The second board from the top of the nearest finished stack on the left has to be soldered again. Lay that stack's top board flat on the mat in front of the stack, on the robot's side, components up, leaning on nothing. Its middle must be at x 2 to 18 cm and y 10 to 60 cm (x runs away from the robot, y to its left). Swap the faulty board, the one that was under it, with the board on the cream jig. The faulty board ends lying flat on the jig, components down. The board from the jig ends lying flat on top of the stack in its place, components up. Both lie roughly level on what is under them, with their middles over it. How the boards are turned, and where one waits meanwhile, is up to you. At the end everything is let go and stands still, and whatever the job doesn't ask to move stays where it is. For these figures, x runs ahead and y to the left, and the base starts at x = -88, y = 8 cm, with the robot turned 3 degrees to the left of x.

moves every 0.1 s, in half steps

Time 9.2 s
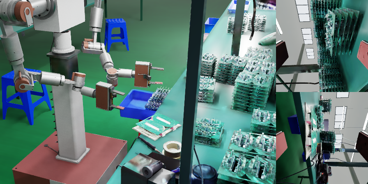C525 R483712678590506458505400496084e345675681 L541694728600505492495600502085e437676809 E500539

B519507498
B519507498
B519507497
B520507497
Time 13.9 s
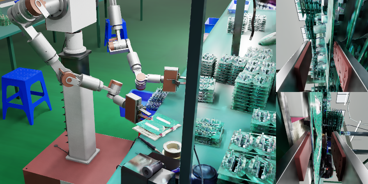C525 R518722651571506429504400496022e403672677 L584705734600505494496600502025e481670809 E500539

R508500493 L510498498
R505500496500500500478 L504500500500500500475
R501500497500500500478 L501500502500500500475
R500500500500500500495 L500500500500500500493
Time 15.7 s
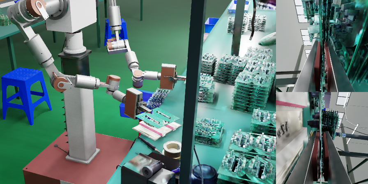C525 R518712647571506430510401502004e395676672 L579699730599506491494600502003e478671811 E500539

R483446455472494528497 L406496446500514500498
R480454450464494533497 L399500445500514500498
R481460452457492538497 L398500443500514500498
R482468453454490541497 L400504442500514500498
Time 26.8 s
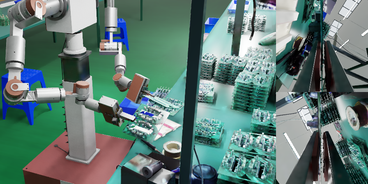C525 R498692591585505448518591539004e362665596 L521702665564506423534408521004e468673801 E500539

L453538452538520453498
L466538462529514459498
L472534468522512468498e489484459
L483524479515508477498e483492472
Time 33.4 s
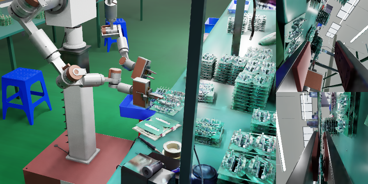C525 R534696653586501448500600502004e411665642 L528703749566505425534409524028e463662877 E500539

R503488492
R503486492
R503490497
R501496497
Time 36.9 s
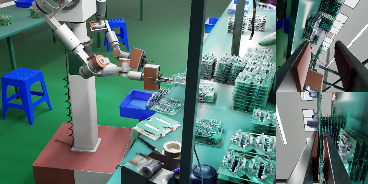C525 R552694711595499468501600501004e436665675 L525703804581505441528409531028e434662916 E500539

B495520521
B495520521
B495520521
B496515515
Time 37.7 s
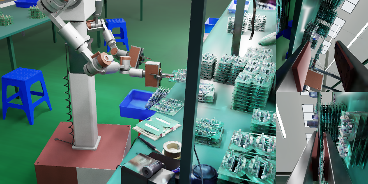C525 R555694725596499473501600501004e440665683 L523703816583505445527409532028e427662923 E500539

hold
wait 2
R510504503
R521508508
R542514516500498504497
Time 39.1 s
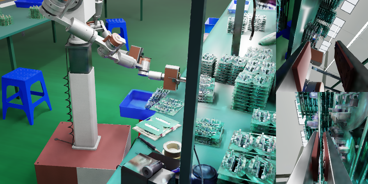C525 R584706735597506476494600502004e455651719 L523702817584505445527409533028e425665925 E500539

R508526499
R500518500 L500494500
R494512501 L500486500
R494506501e491502511 L500484500
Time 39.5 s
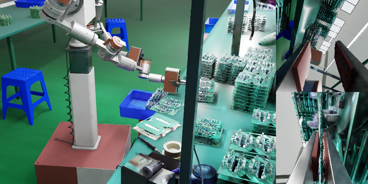C525 R584709734597506476495600502004e455656719 L523704817584505445527409533028e424670925 E500539

R496504500e491502511 L500488500
R498504500500502500526 L500492500
R500502500500502500526 L500494500
R500502500500500500513
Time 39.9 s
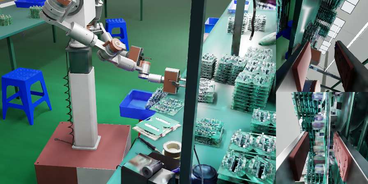C525 R584710734597506475495600502028e454656720 L523703817584505445527409533028e423670926 E500539

hold
Re499492506
Re499490508
hold
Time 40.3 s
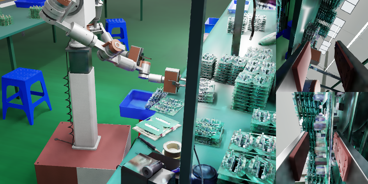C525 R584710733597505475495600502028e454656720 L523703817584505445527409533028e423670926 E500539

hold
hold
hold
R496500500
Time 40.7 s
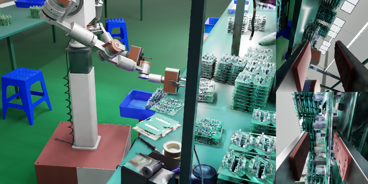C525 R584710734597506475495600502028e454657720 L523703817584505445527409533028e423670926 E500539

R494500503
R486502501
R478502504
R468504503
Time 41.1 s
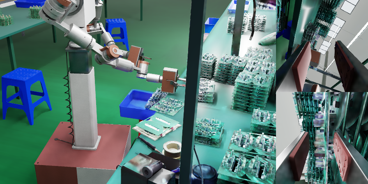C525 R580710735597506475494600502028e450661715 L523703817584505445527409533028e423670926 E500539

R464502506
R458498504e450538481
R451492509e442538482
R439484510
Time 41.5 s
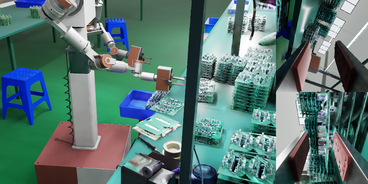C525 R571708738597505476495600501028e439668712 L523703817584505445527409533028e423670926 E500539

R431474513
R433470511
R435470509e360494609
R448486505e405486578
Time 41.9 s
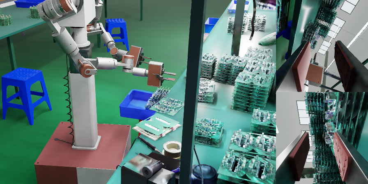C525 R558701741597505475495600501028e418672721 L523703817584505445527409533028e423670926 E500539

R466494503
R486496501
R496500498
hold
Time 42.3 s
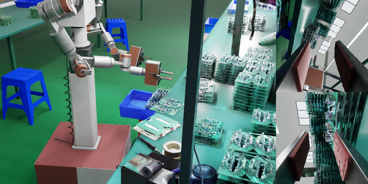C525 R555701741597506475494600502028e412671725 L523703817584505445527409533028e423670926 E500539

hold
R500502496
hold
hold
hold
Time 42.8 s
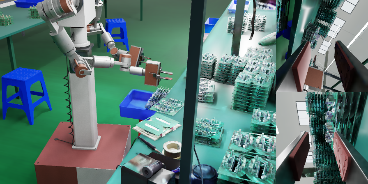C525 R555701741597506475494600502028e412671725 L523703817584505445527409533028e423670926 E500539

hold
hold
hold
hold
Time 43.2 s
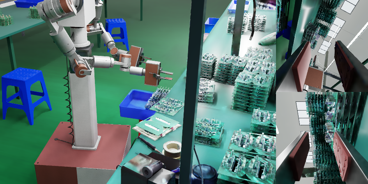C525 R555701741597506475494600502028e412671725 L523703817584505445527409533028e423670926 E500539

hold
hold
hold
hold
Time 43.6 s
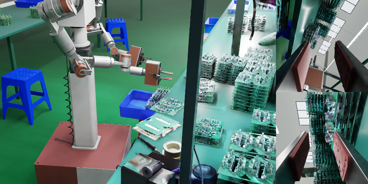C525 R555701741597506475494600502028e412671725 L523703817584505445527409533028e423670926 E500539

hold
hold
hold
hold
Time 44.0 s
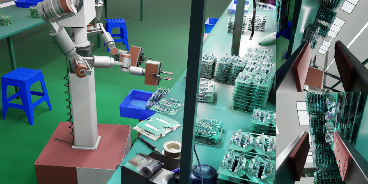C525 R555701741597506475494600502028e412671725 L523703817584505445527409533028e423670926 E500539

done
